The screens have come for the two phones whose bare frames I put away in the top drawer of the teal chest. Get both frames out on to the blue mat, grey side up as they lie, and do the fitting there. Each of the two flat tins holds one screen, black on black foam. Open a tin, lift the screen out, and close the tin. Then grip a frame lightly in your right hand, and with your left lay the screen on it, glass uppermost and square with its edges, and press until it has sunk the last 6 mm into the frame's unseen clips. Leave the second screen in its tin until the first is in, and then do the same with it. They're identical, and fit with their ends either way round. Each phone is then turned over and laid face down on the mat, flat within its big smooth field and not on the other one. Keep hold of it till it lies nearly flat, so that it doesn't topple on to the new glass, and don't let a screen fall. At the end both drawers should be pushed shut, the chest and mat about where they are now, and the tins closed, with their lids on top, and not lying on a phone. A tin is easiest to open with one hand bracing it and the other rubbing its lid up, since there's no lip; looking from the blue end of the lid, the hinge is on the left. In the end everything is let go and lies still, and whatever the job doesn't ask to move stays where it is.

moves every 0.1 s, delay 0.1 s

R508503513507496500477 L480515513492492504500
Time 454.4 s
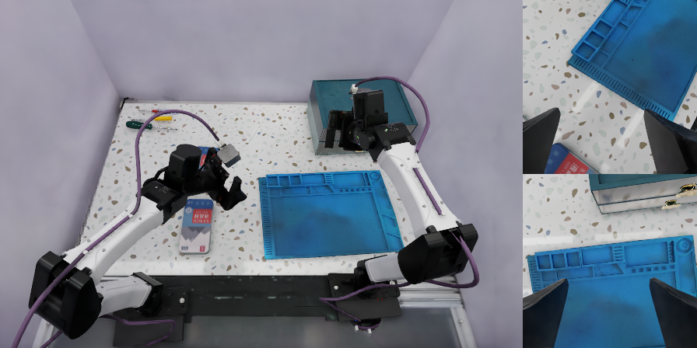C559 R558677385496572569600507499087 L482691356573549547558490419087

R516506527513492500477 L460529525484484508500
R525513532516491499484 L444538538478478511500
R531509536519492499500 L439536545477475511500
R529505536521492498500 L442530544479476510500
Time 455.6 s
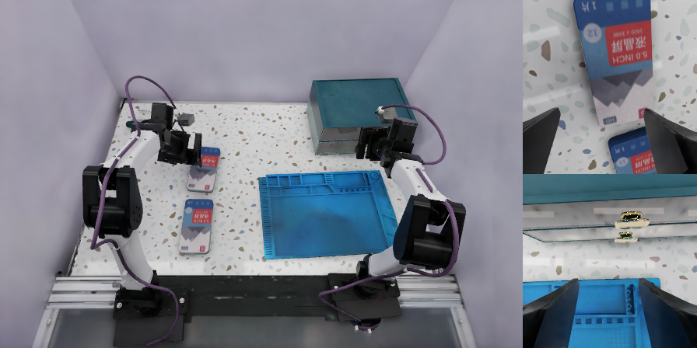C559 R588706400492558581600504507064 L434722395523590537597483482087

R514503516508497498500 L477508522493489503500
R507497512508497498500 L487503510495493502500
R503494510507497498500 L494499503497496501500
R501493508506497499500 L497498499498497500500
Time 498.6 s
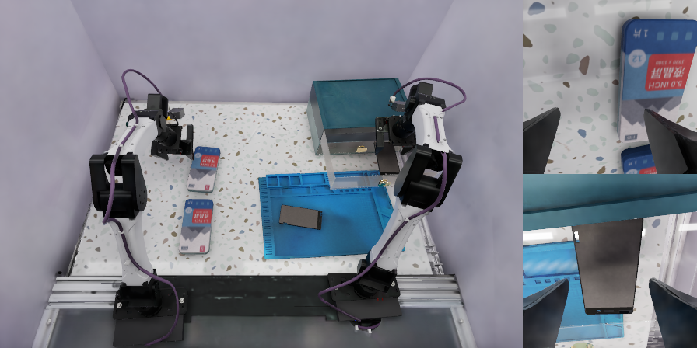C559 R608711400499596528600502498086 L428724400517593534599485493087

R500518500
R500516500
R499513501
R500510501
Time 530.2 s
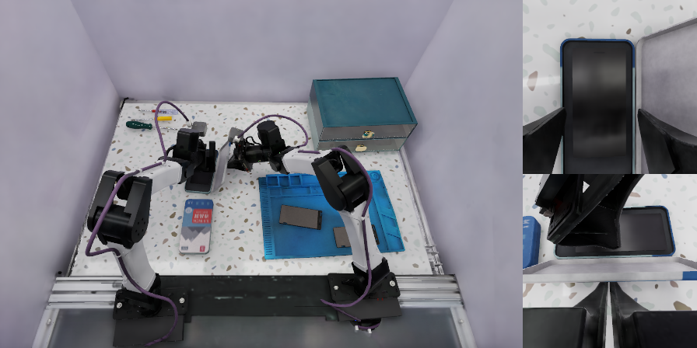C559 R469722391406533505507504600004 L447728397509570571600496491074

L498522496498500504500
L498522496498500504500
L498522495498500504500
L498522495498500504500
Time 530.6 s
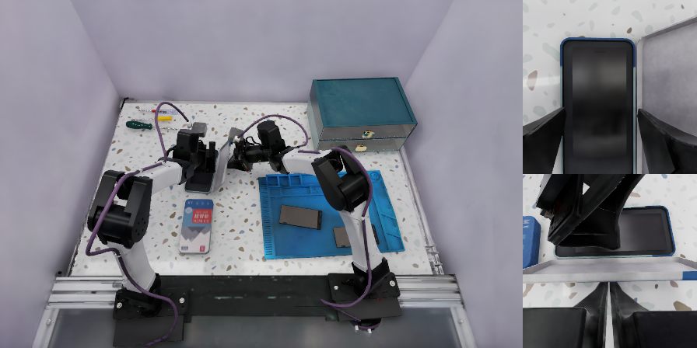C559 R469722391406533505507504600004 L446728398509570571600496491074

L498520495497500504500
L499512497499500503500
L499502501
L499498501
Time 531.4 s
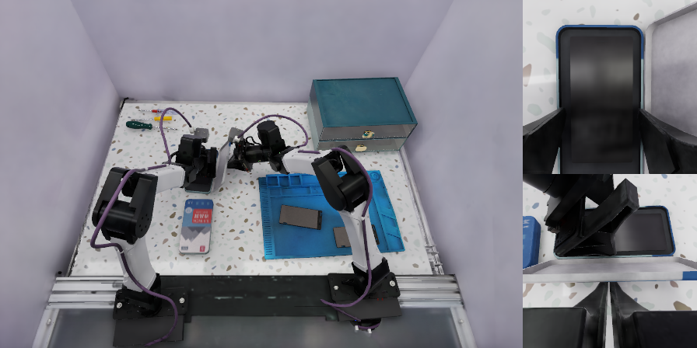C559 R469722391406533505507503600004 L446734396506571570600500491074

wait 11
L500499500
L500501500499500500500
L500502499
L500503499
L500504498
L499505498498500500500
L500505498
L500504499
L500504499
L500504499
L500504499
L499504499
L499504500
L499503500
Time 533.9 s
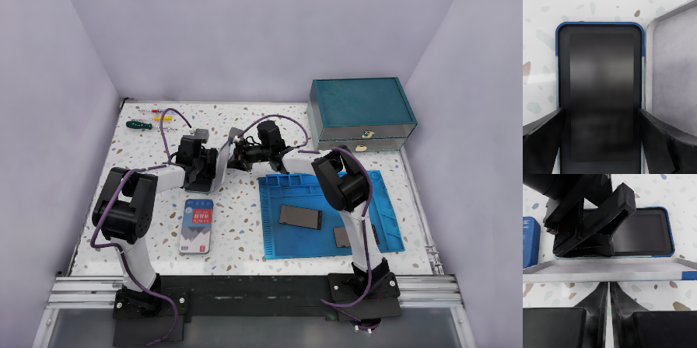C559 R469722391406533505507503600004 L446735396506572569600500491074

L499503500
L500502501
L500502501
L500502501
hold
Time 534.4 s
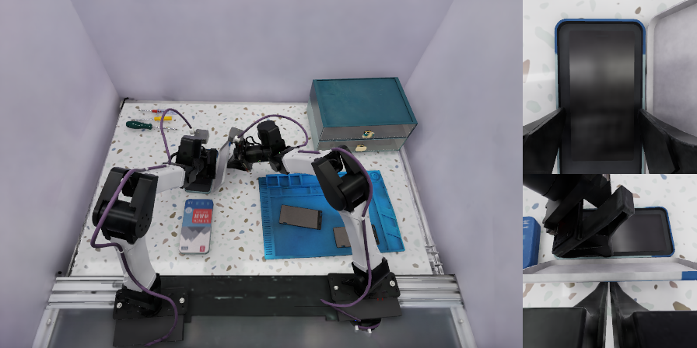C559 R469722391406533505507503600004 L446735395506572569600500491074

hold
hold
hold
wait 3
L500500500500500500482
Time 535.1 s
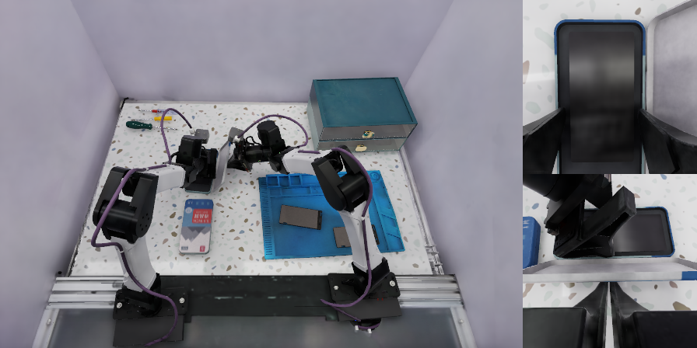C559 R469722391406533505507503600004 L446735396506572569600500491074

L500500501500500500482
L499500500500500500487
L499500500500500500489
L499500500500500500489
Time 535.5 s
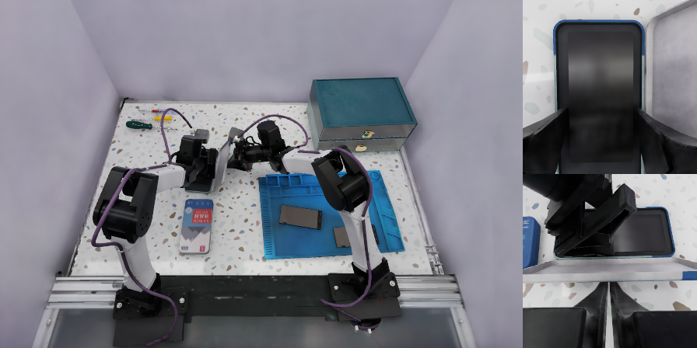C559 R469722391406533505507503600004 L446735396507572569600500491068

L499500500500500500489
L498488498
L497475496
L490463494
L483451492
L485453496
L475458499503503500490
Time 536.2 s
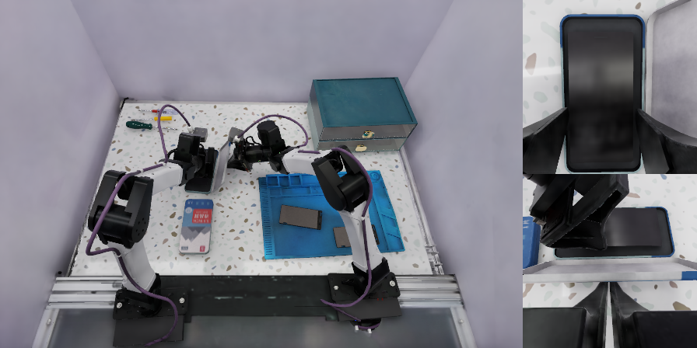C559 R469722391406533505507503600004 L443728393506574567600500491068

L467469498502505500490
L460475495500508500490
R495493502 L458475495501510500490
R489486503 L462474496503514500490
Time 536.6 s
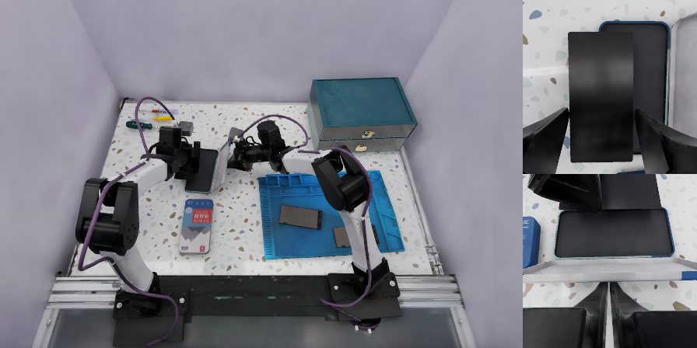C559 R469722391406533505507503600004 L431724393507576565600500490068

R482479504 L467475498504517499490
R477474506501500500500 L468477498505520499490
R469479504 L471479498505520499490
R465489501 L475480498505520499490
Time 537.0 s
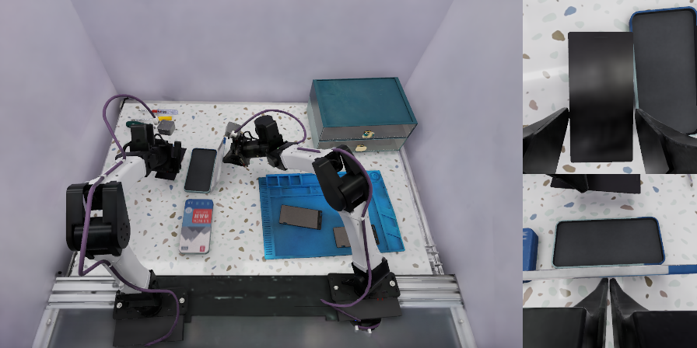C559 R464714394405531507507500600004 L417721392514576564598498480068

R460503500497500498500 L488482499504517500490
R458514500495500497500 L499485500504513499490
R461523500495501497500 L506490499503509499490
R467524501496501498500 L507493498502507499490
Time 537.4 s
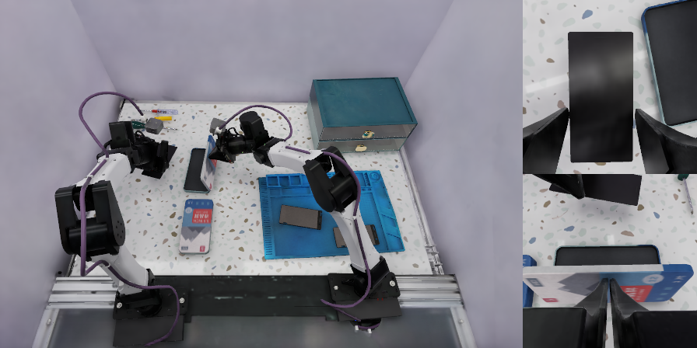C559 R452715394405531505505499600004 L412719392520574564596499471068

R475522501496502498500 L505493499502505499490
R482515502497502499500 L505493499502504499490
R486510503 L504493500502503499490
R488508502 L502493500
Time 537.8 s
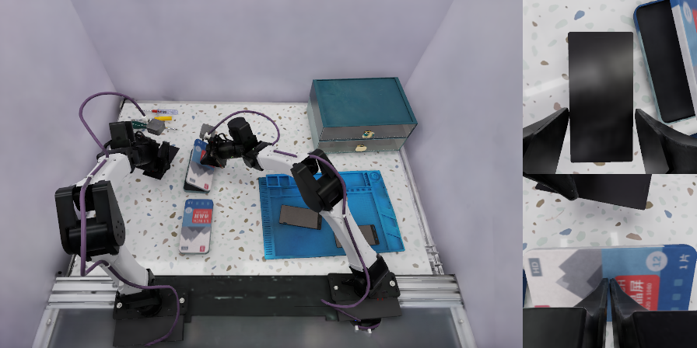C559 R447722394406533505506502600004 L413719392523574563594498467068

R488508501 L501493500
R488508500 L500493501
R488507500 L499494501
R487504501 L499495501
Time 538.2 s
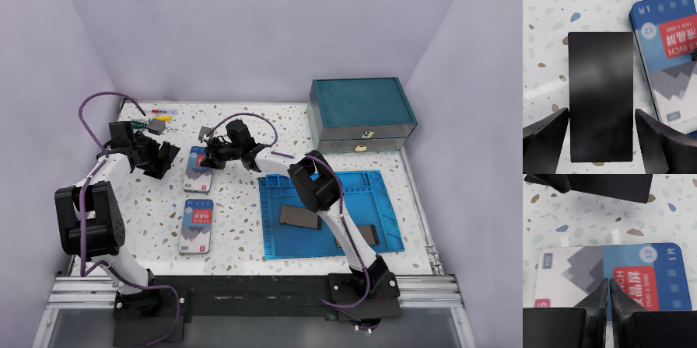C559 R446726394406535505506504600004 L414718391524573564594498466068

R487502502 L499498501
R488500502
R489498502
R490496502
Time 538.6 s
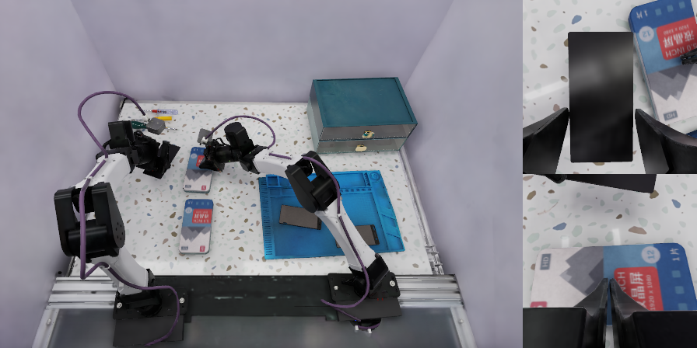C559 R445729394406535505507504600004 L414717392524573564594499466068

R491495502
R491494502
R491495501
R493496501
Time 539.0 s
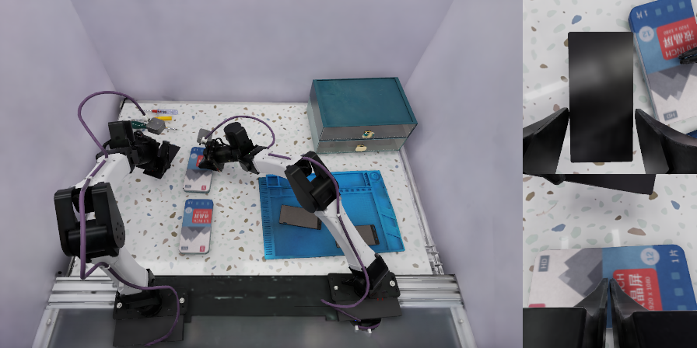C559 R443728395406534505507503600004 L414717392524573564594499466068

R495498500
hold
hold
hold
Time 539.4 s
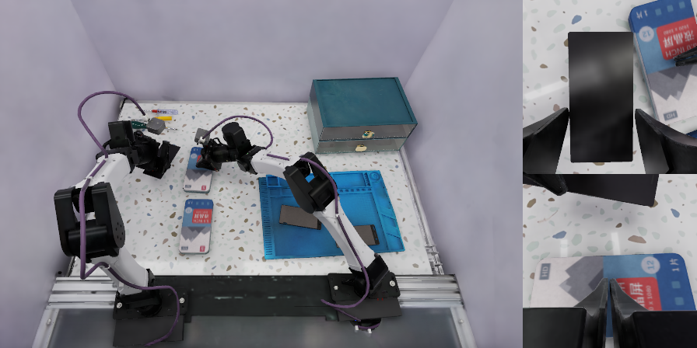C559 R442727394406533505507503600004 L414717392524573564594499466068

hold
hold
R509481499502498501540 L500500500
R518463498504497503540 L501500500500501500490
R542461494505498502540 L509500497500506500490
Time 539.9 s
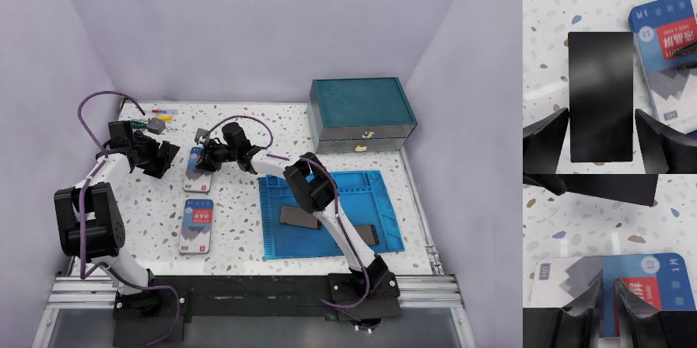C559 R442728394406533505506503600042 L414717392524573564594499466068

R563457489505498502540 L516501494501511500490
R579462482506499502539 L541502483501521500490
R582470477507498503523 L565505473500531500490
R581485465506497501500 L585508462499538499490
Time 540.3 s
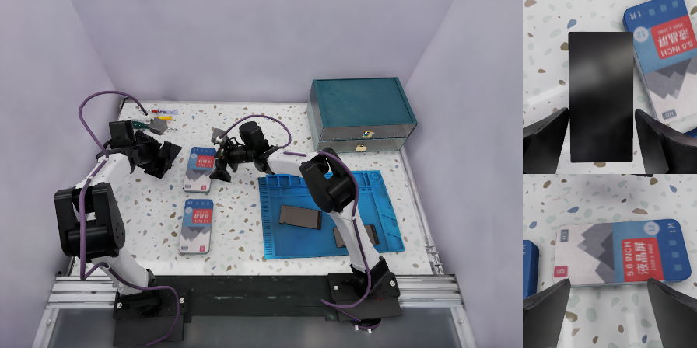C559 R464721389407535507509504599085 L420716391531572563589501455068

R577495456504496500500 L591511456497541499490
R577499452503495500500 L587515454496541499490
R577498451503495500500 L583516453495540500490
R579498451503494500500 L582517451495540500490
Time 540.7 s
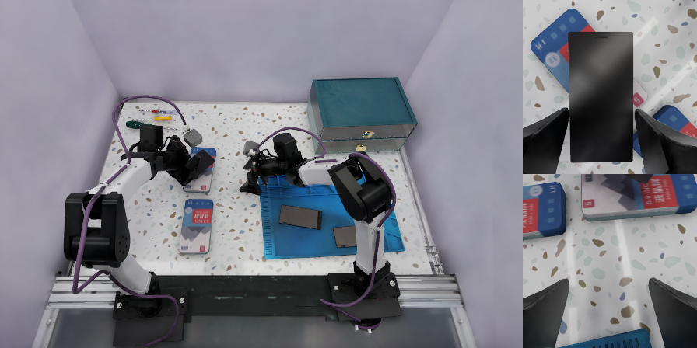C559 R488724375408539507510506599085 L448716382552571547565502424068

R580501449503494499500 L581517449495540500490
R580506442501492499500 L580518449494541500490
R580512433498491498500 L578520450493541500490
R578512432498491498500 L578519454493540500490
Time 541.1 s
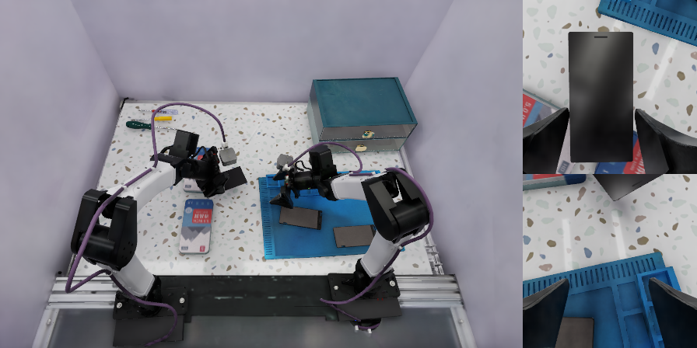C559 R514723364409540509511502599085 L474718371565572522530502405068

R575510432499492499500 L577516456494539500490
R570508450500498501500 L575513462495534500490
R565508465499504503500 L573512467496529500490
R543512471496504504500 L554515473496520500490
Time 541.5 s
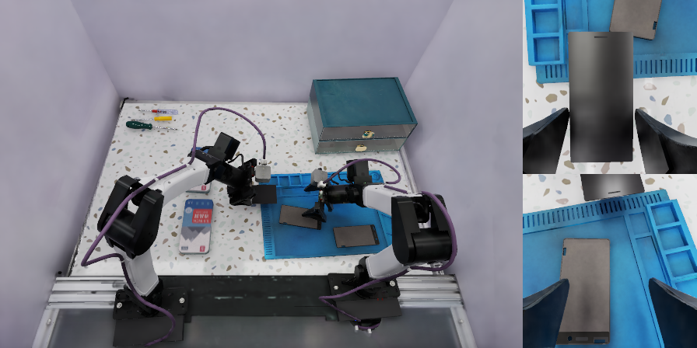C559 R539725358411543516516496599085 L499720363569572499495503400068

R521514472494501506500 L537517476495512501490
R502513472493497507500 L518517480494507501490
R496510474493498507500 L512514485494504501490
R495505476493499507500 L509511489495503501490
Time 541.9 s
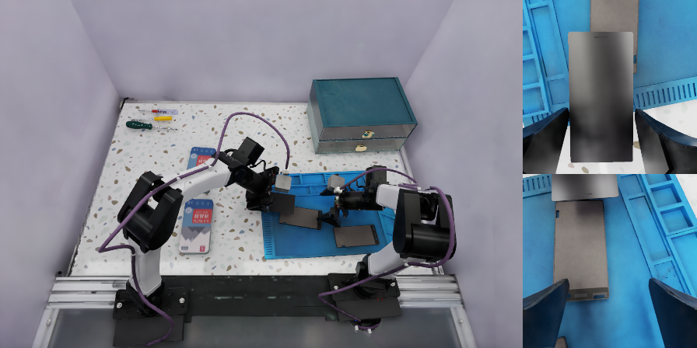C559 R546729356412544518519497598085 L508722359568573492486502401068

R495501478494499507500 L507510490495503500490
R494499481495499507500 L505509489495502500490
R494499482495499507500 L503510489495502501490
R494499481494499507500 L503510489495502501490
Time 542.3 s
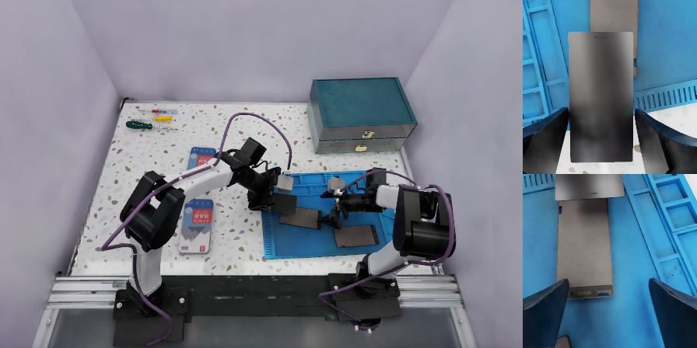C559 R547730355412544518519497598085 L509722359568573492485502401068

R494499481494499507500 L503510489495502501490
R494499483494499506500 L502509490495502501490
R495499487496500504500 L501506492496501500490
R497499493497500503500 L500502495
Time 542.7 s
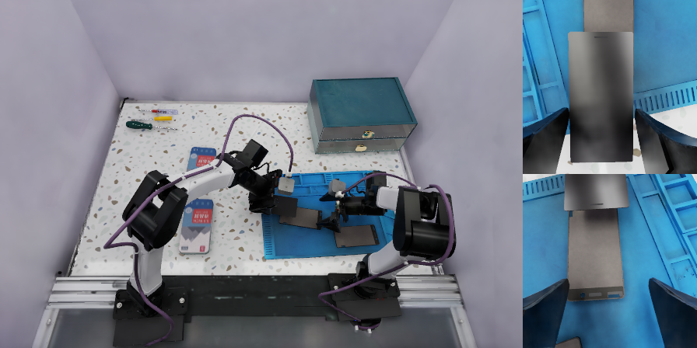C559 R545729351410541516518502598085 L510725357568573489484500401068

R499499497 L499500496
R500498501 L499501497
R501498502 L498501498
R501499503 L498501498
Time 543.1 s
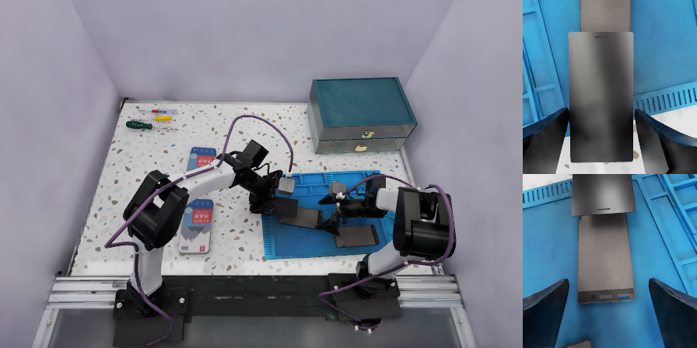C559 R545729349409539515518504598085 L511725357568572488484498401068

R501499503 L498501498
R501499503 L498501498
R501499503 L498501498
R501499503 L498501499
R501499503 L498501499
R501499503
R501499503
R501499503
R501499503
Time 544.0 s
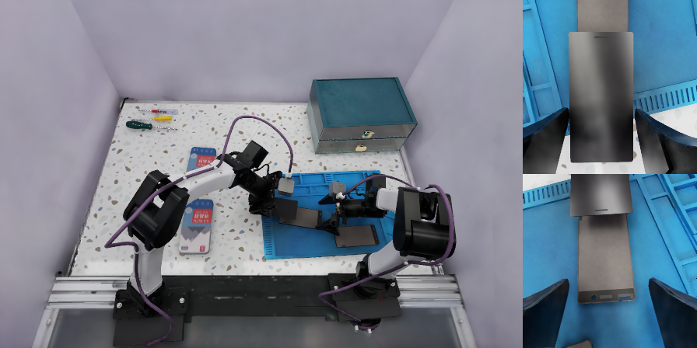C559 R545729350409539515518504598085 L510725356568572487484497401068

R501499503
hold
hold
hold
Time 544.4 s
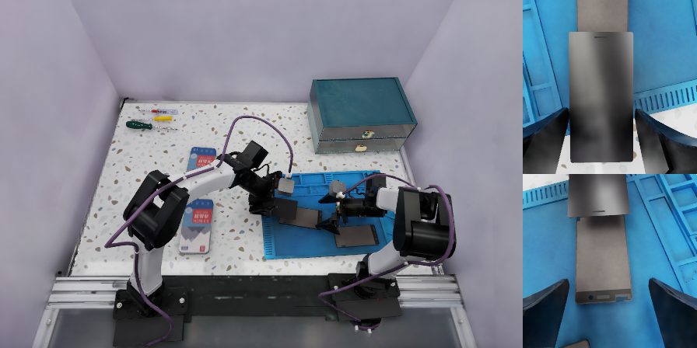C559 R545729350409539516518503598085 L510725356568572487484497401068

hold
R502504499 L508501499
R504507498501499500500 L516503498
R505510496500498500500 L524504497
R505513494500497500500 L530506499
R502513492498496500500 L530507504
R500511491498496501500 L527506508503498500490
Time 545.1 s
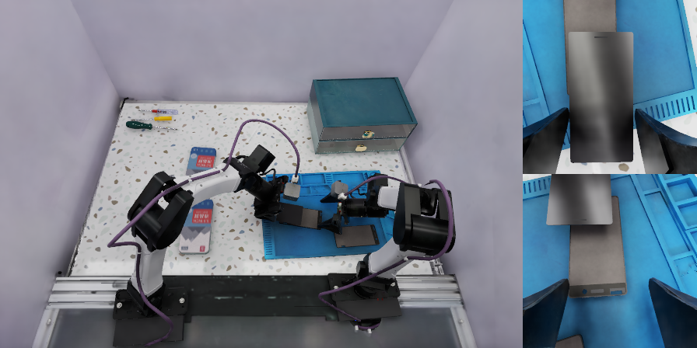C559 R547731351409539516518501598085 L516727351567572483481495402068

R498509491498497501500 L523504511504497500490
R498507492498498501500 L517502512504497500490
R498506492 L516501512504497499490
R498507492497498501500 L515502512504497499490
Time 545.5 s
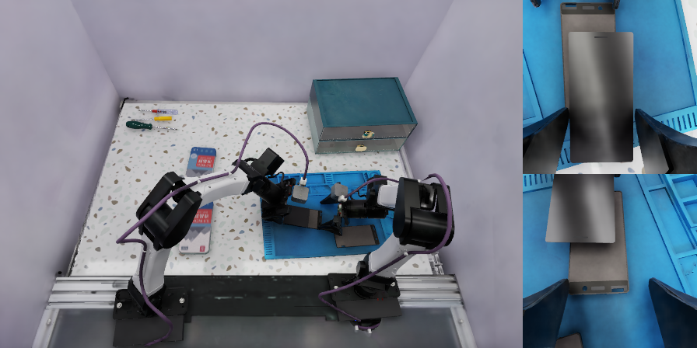C559 R547732351409539515516499599085 L520728351567572483482494402067

R498508491497498501500 L516503511504498500490
R498508491497498501500 L518503511504498500490
R498507491497498501500 L518503510504498500490
R498507491497499501500 L515503510504498500490
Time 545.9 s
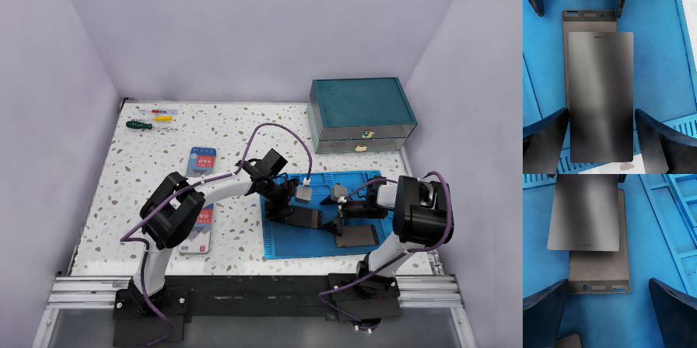C559 R547733350409539514514498599085 L523728351567572484482495402067

R498506491496499501500 L512502511504498500490
R498506491496499501500 L509501512504498499490
R498506491496499501500 L508500512504498499490
R498506491496499501500 L508500512504498499490
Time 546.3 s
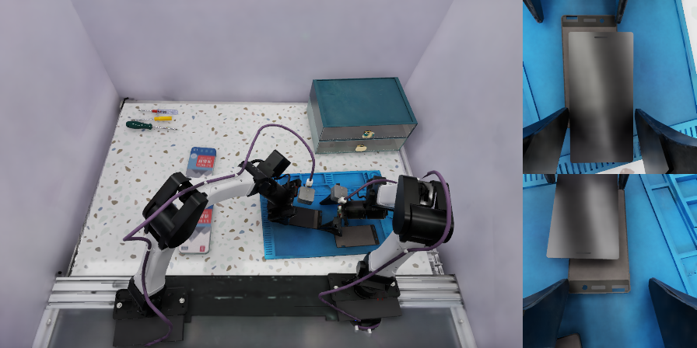C559 R547734350409539514514498599085 L524729351567572484482495402067

R498506491496499501500 L507501511504498499490
R498505492496499501500 L507501510504498500490
R498505492496499500500 L505500507
R499505493497499499500 L503500504
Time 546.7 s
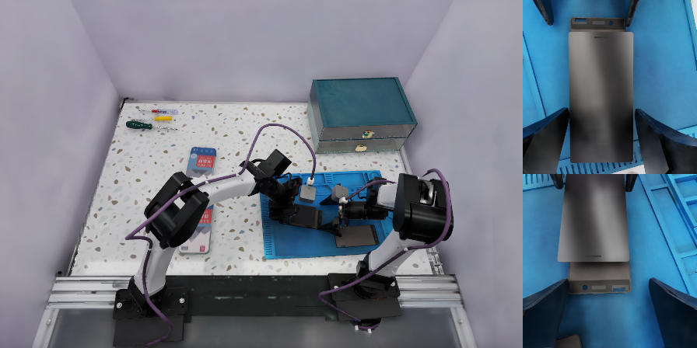C559 R547734350408537514515500599085 L526729353567573487484497401067

R500505493497499498500
R500505494497499498500
R500505494497499498500
R500504494497499498500
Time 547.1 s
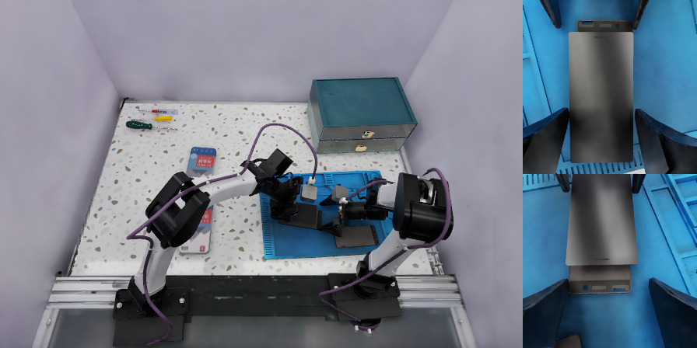C559 R547734350408536514515500599085 L526729354567573488484499401067

R500504495497499498500
R500504495498500498500
R500504496498500498500
R501504496498500498500
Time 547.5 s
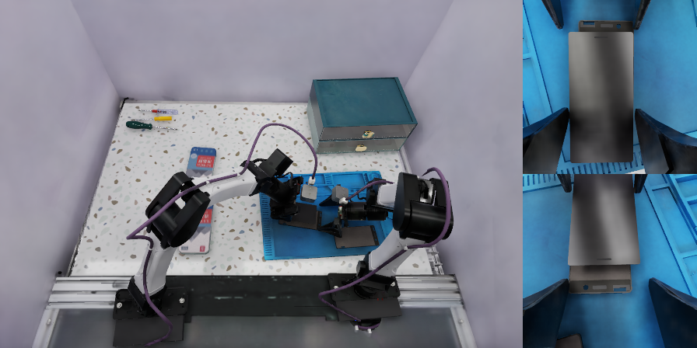C559 R547734349408536513515501599085 L526729354567573488484499401067

R501504496498500498500
R500504496498500498500
R500504496
R500499497
R499494497499502498500
R499491497499502498500
R499489497499503498500
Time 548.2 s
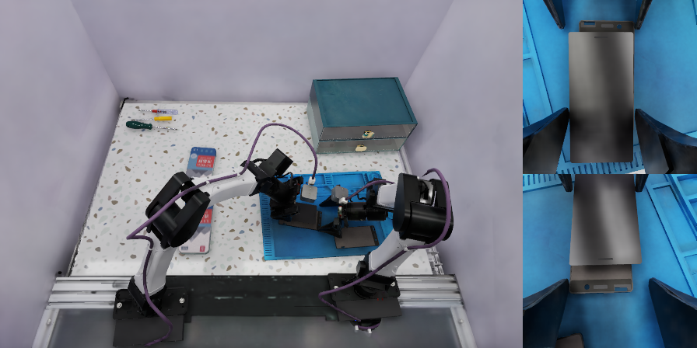C559 R547734347409540512515503599085 L526729354567573488484499401067

R499491504
R498494505502501503500
R497496506503500504500
R497494507503500504500
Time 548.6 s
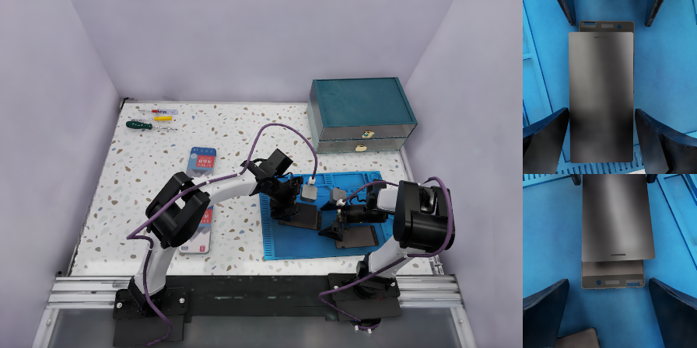C559 R547735346410542512516505599085 L526729354567573488484499401067

R498493508504500504500
R498493508504500504500
R498493508504500504500
R498493508503501504500
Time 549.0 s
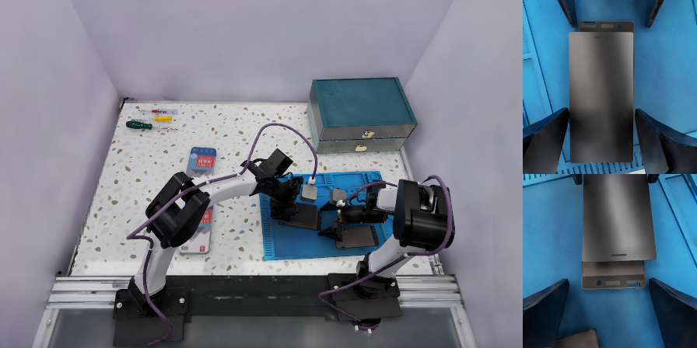C559 R547735346410542512515504599085 L526729354567573488484499401067

R498493508503501503500
R499493508503501503500
R499493507503501503500
R498493507502501503500
R499494506502501503500
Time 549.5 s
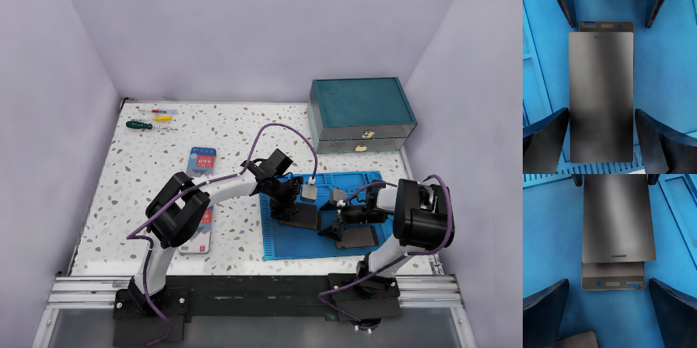C559 R547734346409541512515504599085 L526729354567573488484499401067

R499495505
R500497503
R500499502
hold
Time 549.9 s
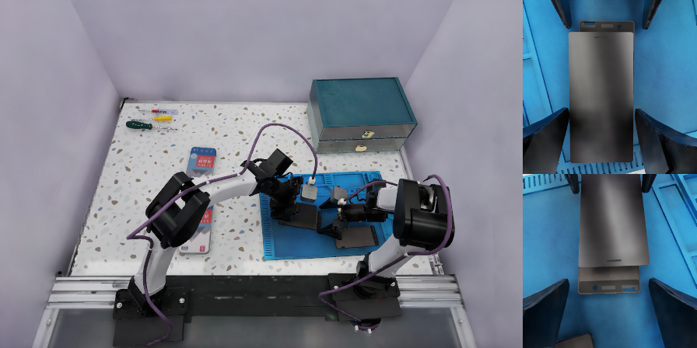C559 R546733347409538513516503599085 L526729354567573488484499401067

hold
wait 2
R500502499
R500503499500499499500
R500504498
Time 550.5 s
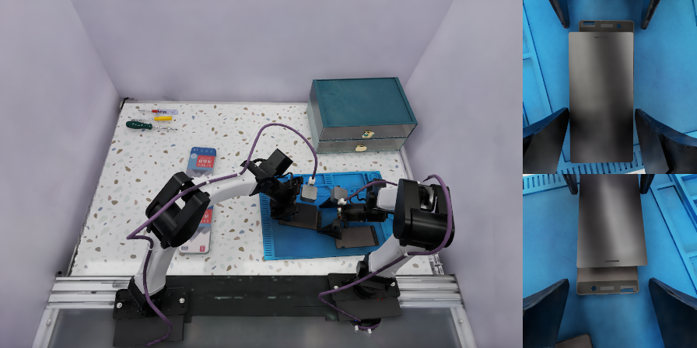C559 R546733348409538514516502599085 L526729354567573488484499401067

R500506497
R500507496500498500500
R500507496
R500506496
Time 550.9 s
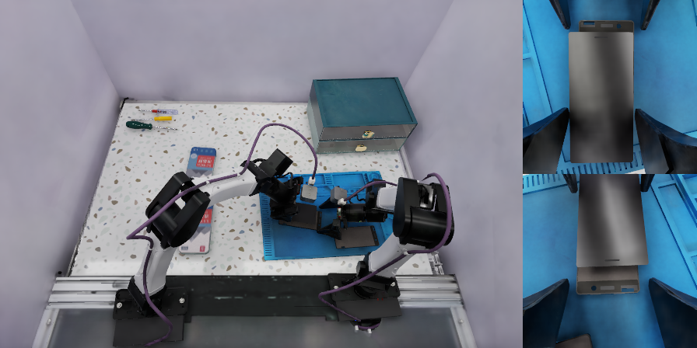C559 R546734347408538513515504599085 L526729354567573488484499401067

R500503498
R500502498
R500502498
R500502498
